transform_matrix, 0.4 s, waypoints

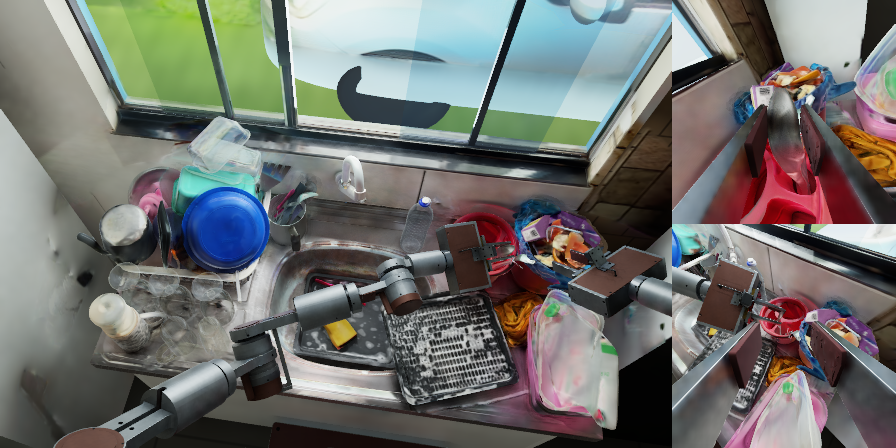R 538 -357 321, 58 49 -65, 64 -77 -1, 41. L 619 -269 192, 41 -88 -24, -89 -32 -33, 25. Camera -7 43 1299, 50 7 -86, 14 -99 0
right matrix: 0.500 0.641 0.582 0.538 0.411 -0.767 0.492 -0.357 0.762 -0.007 -0.648 0.321; gripper: 0.041
left matrix: -0.220 -0.887 0.405 0.619 -0.345 -0.318 -0.883 -0.269 0.912 -0.334 -0.236 0.192; gripper: 0.025

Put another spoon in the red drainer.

right matrix: 0.498 0.641 0.584 0.539 0.411 -0.767 0.492 -0.358 0.764 -0.005 -0.645 0.321; gripper: 0.042
left matrix: -0.211 -0.892 0.400 0.618 -0.338 -0.318 -0.886 -0.271 0.917 -0.322 -0.235 0.194; gripper: 0.012
